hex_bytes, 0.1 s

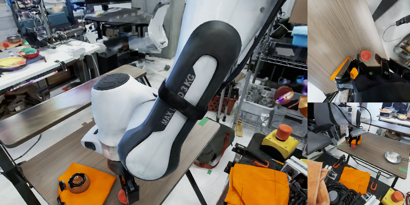R -73 522 333, 2 100 -1, 41 -2 -91, 64. Camera 562, 0 56 83, 100 0 0

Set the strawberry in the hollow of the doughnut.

7FE7FE826800800800468
